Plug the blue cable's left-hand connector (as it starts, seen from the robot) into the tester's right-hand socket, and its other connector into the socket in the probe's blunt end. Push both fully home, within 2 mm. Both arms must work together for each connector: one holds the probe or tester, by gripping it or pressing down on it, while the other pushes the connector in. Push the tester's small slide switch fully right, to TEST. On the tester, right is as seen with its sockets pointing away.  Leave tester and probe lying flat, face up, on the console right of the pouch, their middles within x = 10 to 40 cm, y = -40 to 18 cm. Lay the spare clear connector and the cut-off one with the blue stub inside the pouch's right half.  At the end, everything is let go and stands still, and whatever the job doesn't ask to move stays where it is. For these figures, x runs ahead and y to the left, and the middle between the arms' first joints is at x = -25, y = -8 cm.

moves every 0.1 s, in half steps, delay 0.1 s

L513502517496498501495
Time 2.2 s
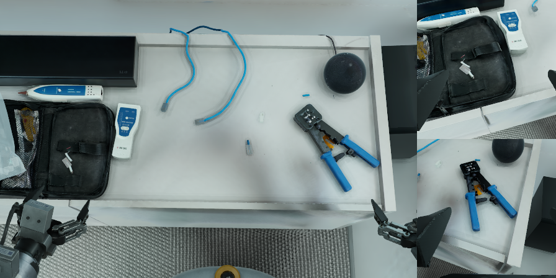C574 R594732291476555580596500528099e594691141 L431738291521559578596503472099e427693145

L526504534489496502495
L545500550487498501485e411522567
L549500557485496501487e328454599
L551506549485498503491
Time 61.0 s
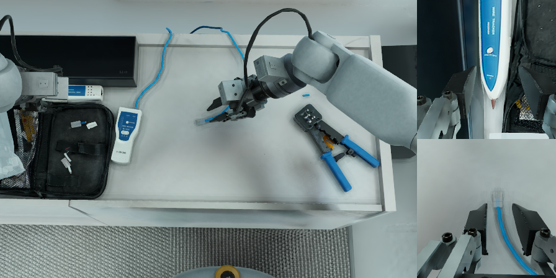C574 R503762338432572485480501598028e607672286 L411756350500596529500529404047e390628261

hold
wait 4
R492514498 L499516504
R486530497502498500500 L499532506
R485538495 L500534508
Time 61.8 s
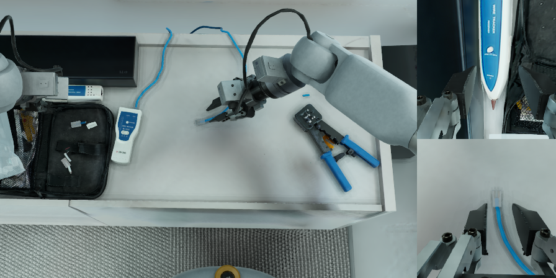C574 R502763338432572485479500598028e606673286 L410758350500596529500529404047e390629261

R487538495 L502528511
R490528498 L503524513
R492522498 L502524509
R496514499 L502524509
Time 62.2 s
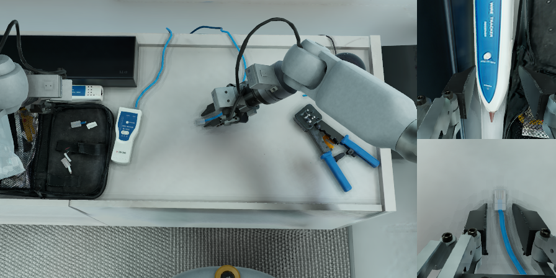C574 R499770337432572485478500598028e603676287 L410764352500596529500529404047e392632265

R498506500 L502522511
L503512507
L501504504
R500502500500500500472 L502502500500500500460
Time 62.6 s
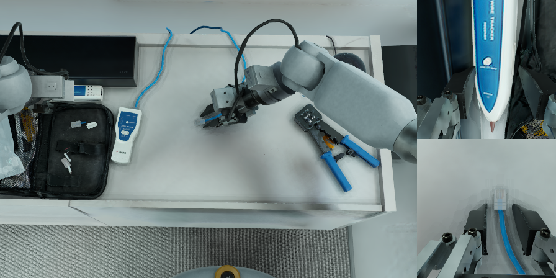C574 R499770337432572485478500598028e602676287 L410767353500596529500529404047e393634267

R500502500500500500472 L504500501500500500460
R500502498498500500482 L502502498500500500460
R500502500500500500491 L502502498500500500460e495508495
R500502500500500500491 L502502498500500500460
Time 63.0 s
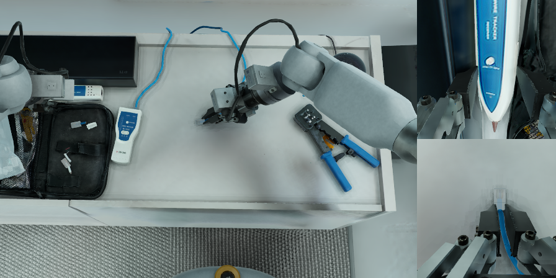C574 R499771337432572485478500598010e602676287 L410767354499595530500530405041e393634267

R500500500500500500491 L503502496
R500492498 L503484495
R500484498 L502466492
R502480500 L496454497
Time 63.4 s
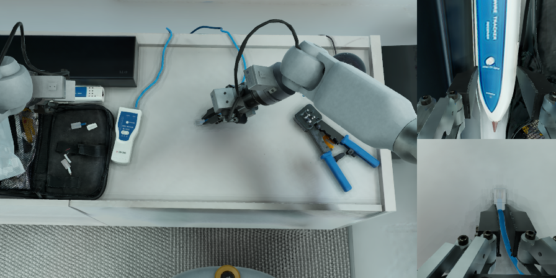C574 R499770337432572485478500598010e602676287 L411765352500596529500529404041e392634266

R499480504 L498456502
R499482504 L498464502
R499484504 L498474502
R499488504 L496478501
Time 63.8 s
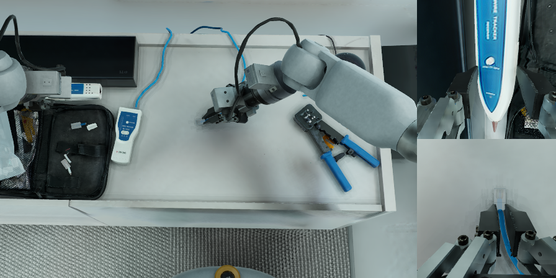C574 R499768337432572485478500598010e603675287 L411758352500596529500529404041e391630263

R499492504 L495480503
R499494504 L495482505
R499494504 L495482505e490504488
R499494504 L495484503e490506488
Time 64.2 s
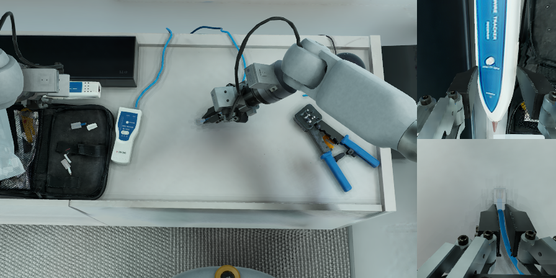C574 R499768337432572485478500598010e603675287 L411755351500596529500529404041e390629261

R499494504 L499482506
L499482506
L498484508
L498490508
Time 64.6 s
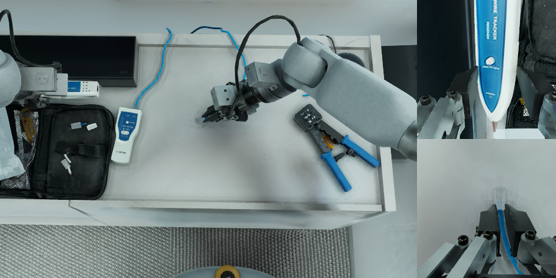C574 R499767337432572485478500598010e603675287 L411753351500596529500529404041e389629259

L497494505
L496494507
L496494507
L496494507
L497496505
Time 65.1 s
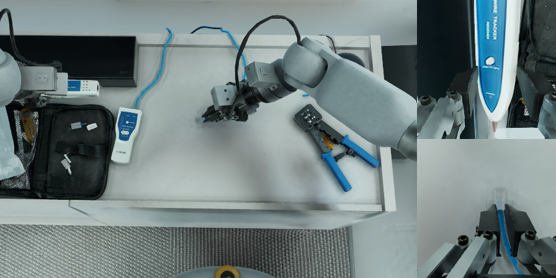C574 R499767337432572485478500598010e603675287 L411753351500596529500529404041e389629259

L498498502
hold
hold
hold
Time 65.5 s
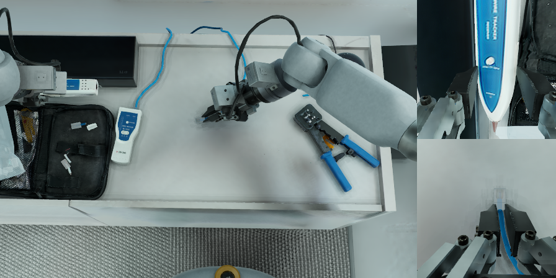C574 R499767337432572485478500598010e603674287 L410752352500596530500530404041e389629259

hold
R511502498501500494491 L524500495
R521502498502500490491 L546500487500496500490
R525502499502498488491 L569500482
R523504497502498488491 L576500479500496500490
R524502495502498488491 L580500478500496500490
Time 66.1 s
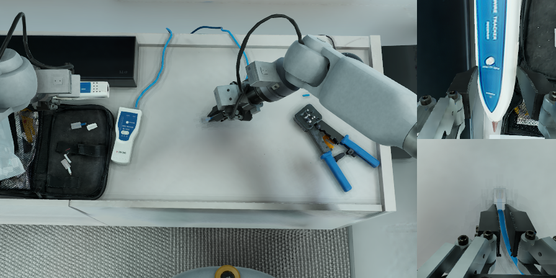C574 R503767337437576486478500598010e605672287 L419752349498595530503530405041e390628260

R515502495502500492491 L555500483e504506509
R513502497501500494491 L553502482498498498490e504508509
R517504495502500492491 L559504480498494500490
R523504497502500490491 L578502477500496500490
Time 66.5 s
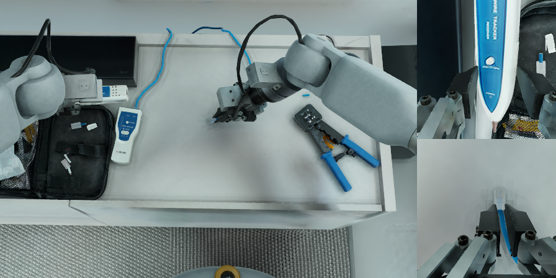C574 R506767337441580487478501598010e606670287 L430752346497596529507529405041e391629262

R515502497501498494491 L555502483
R515502497501498494491 L553504480500498500490
R521504496501498494491 L561502480e528488530
R523502497501500494491 L579502475498498498490e537484536
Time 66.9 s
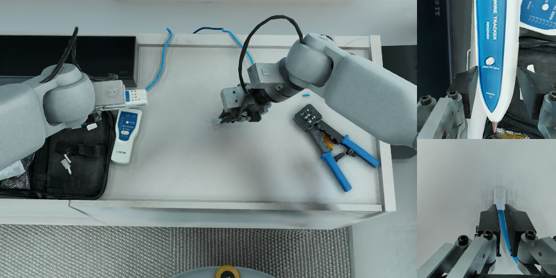C574 R510767337445583487478501598010e607668287 L442752342496595530510530405041e394629267

R517504497 L546500483
R515502497e507506493 L544502485500498502490
R519504496 L561502482500496502490
R521502496498500498491 L575502475500496500490e581448551
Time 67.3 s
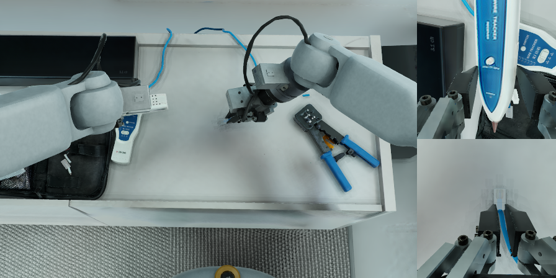C574 R514767337447584488478501598010e609667286 L454752339495596529512529405041e401626273

R513502495 L542500484e563456533
R513502497 L540500486502498502490
R521504496 L553504482500496502490
R525504497 L575504475498496500490e580472537
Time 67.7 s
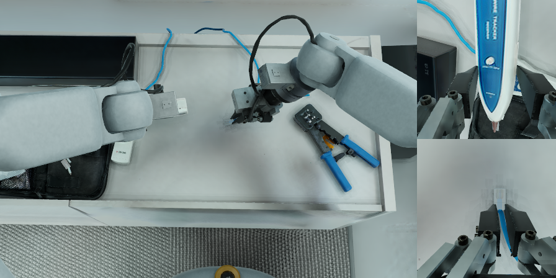C574 R517767336448584487479502598010e611667285 L465753336494595529516530406041e413619280

R517502497 L548500485e568468524
R513502497 L541504488502498502490
R513502495 L550514484
R517502495 L568518477500498500490
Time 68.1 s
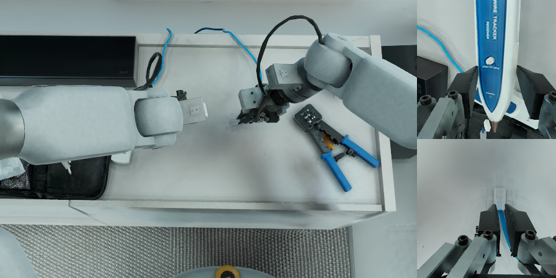C574 R520767336448584487479502598010e613666284 L476753332493595529518530406041e426615286

R511502496 L548528483e568502528
R505502497 L530536492e563504523
R501502496 L513538497
L509530498
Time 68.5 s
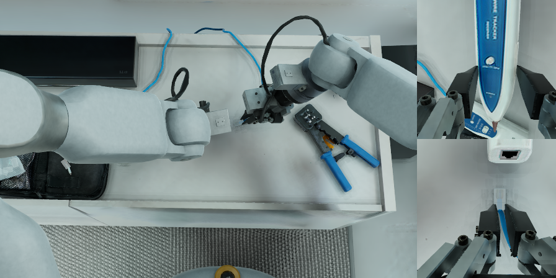C574 R522767336448584487479502598010e614666283 L486759329493596529519530406041e437617291

L504518499e543490507
L504514499e550484504
L501512504
L500516502
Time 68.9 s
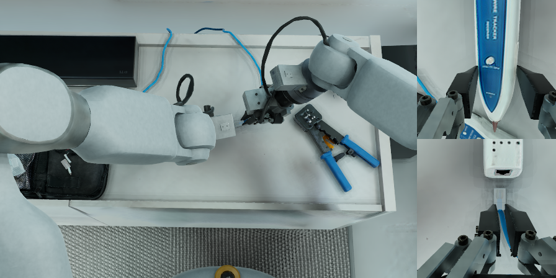C574 R522768336448584487478502598010e614666283 L488763328493596528519529406041e444617293

L502516500
L500514500e520502504
L500512500e522502504
L500510502
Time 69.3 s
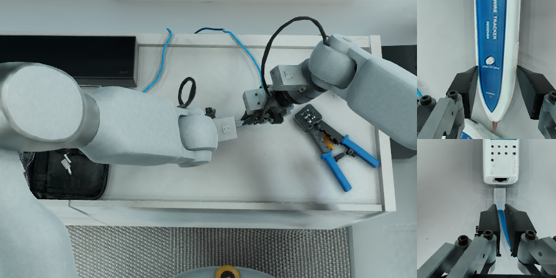C574 R522768335448584487478502598010e614666283 L489766328493596528519529406041e447618294

L499510504
L500508502
L498504502
hold
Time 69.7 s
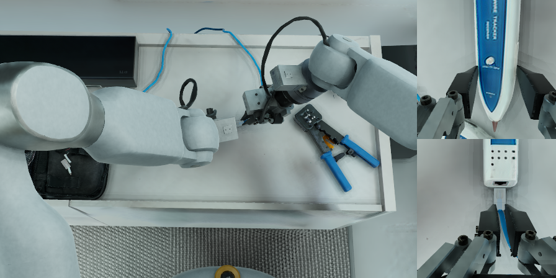C574 R522768335448584487478502598010e614666283 L489767328493596529519530406041e448619294

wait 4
R496500499
R494500499
R492502498
R490502500
R490500500
R490500498
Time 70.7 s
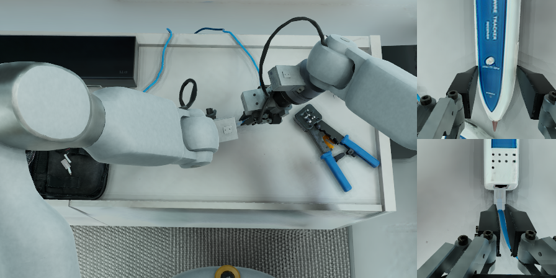C574 R521768335448584487478502598010e614666283 L489767328493595529519530406041e448619294

R488500498
R486500497
R482500496
R479498494
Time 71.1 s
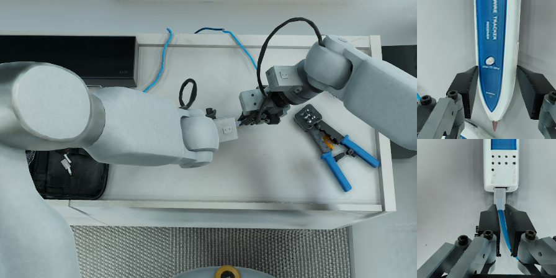C574 R521768335449585487479502598010e614666283 L489767328492595529519530406041e448619294

R481498492
R479496492
R475496491 L504500499
R473496490 L504500499
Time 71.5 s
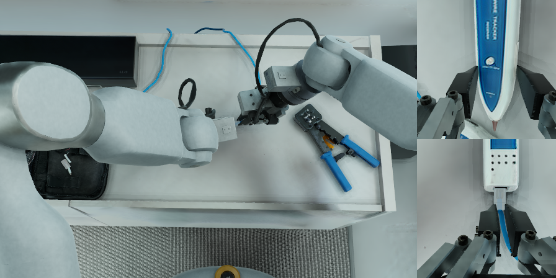C574 R520768335449585488479502598010e613666284 L488767328492595529519530407041e448619294

R472494488 L505500497
R500500500500500500491 L507500497
R500500500 L509500498
L509500498
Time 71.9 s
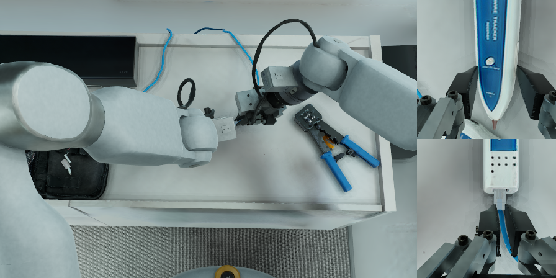C574 R519768335449585488479501598010e613666284 L487767329491595529519530407041e448619294

L509500498
L509500498
R496498499 L509500498
R496496499 L509500498
R496496499 L507500497
R494496499 L507500497
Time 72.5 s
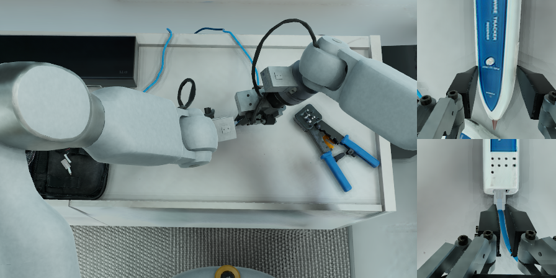C574 R519768335449585488479501598010e613666284 L488767329492595529519530407041e448619294

R494496499 L507500497
R492496498 L507500497
R492496498 L507500497
R490494498 L507500497
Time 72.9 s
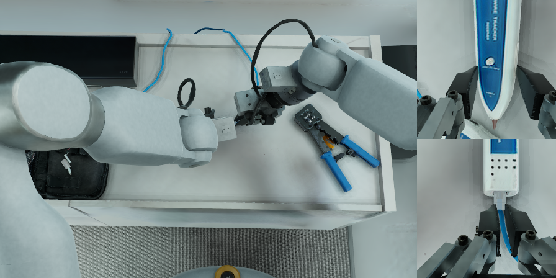C574 R518768335449585488479502598010e612666284 L488767329492595529519530407041e448619294

R492496498 L507500497
R492496500 L507500497
R494496501 L507500497
R494496501 L507500497
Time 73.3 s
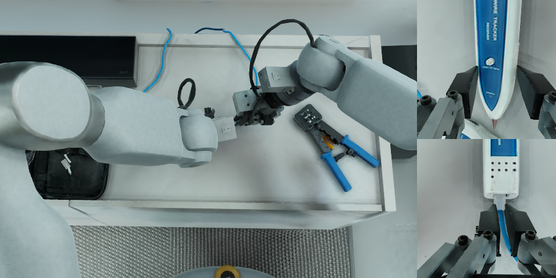C574 R518767335450585488479502598010e612666284 L488767329492595529519530407041e448619294

R496496501 L507500497
R496496499 L507500497
R496496499 L507500497
R496496501 L507500497
R496498501 L507500497
R496498499 L507500497
R492498498 L507500497
R488500498 L507500497
R485500495 L507500497
R483502494 L507500497
R483502494 L505500497
R481502494 L507500497
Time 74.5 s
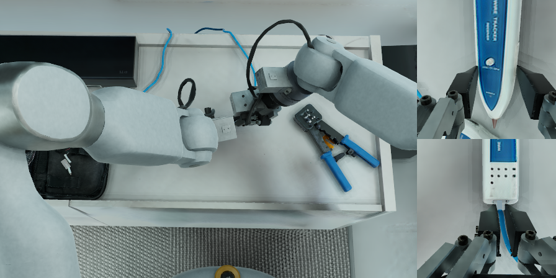C574 R516767335450586488480502598010e612666285 L488767329492595529519530407041e448619294

R483502494 L507500497
R485500495 L509500498
R485500493 L509500498
R487500493 L509500498
R487498493 L509500498
R487498493 L511500498
R487500493 L511500498
R487498493 L509500496
R487498493 L509500496
R493502496500500500491 L504502499500500500490
R500506500 L500502500
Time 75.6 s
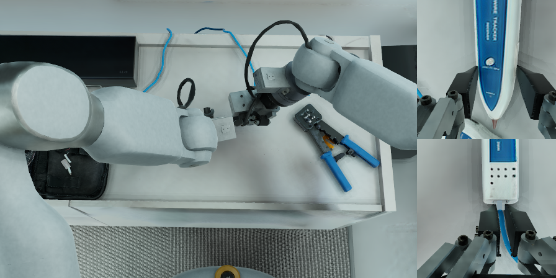C574 R516768335450586489480502598010e611667285 L487767329491595529519530407041e448619294

R498506500500500500515 L500502500500500500516
R498504498500500500515 L500502498500500500516
R498504498500500500512 L500502498500500500515
R508508500 L500498502500500500505
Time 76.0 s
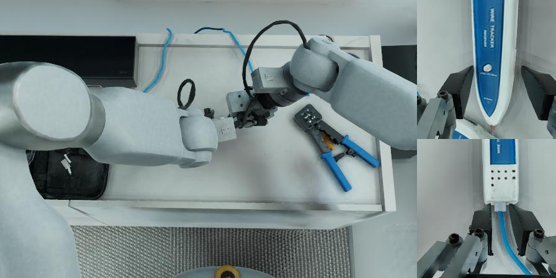C574 R514767334449585488480502598022e611667285 L487767328491595529519530407053e448620294

R510508502
R510508502
R510508502
R516490503 L500484498
R520472504 L501470494
